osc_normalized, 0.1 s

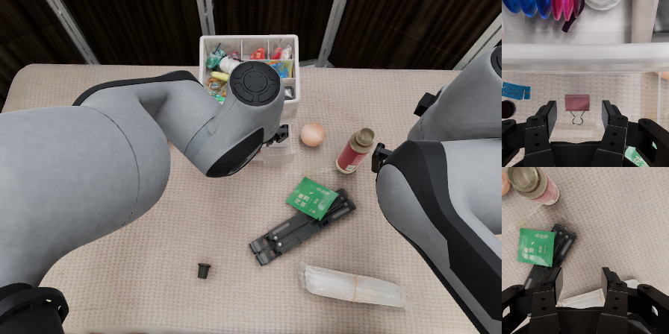R 327 -307 247, -1 0 -100, -54 -84 0, 40. L 485 -64 125, 21 -1 -98, -3 -100 0, 47. Camera 140 -47 839, 37 -1 -93, -5 -100 -1

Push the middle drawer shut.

[0.000, 0.000, 0.000, 0.000, 0.000, 0.000, 0.06, -0.083, 0.015, 0.003, 0.003, 0.037, -0.002, -0.10]
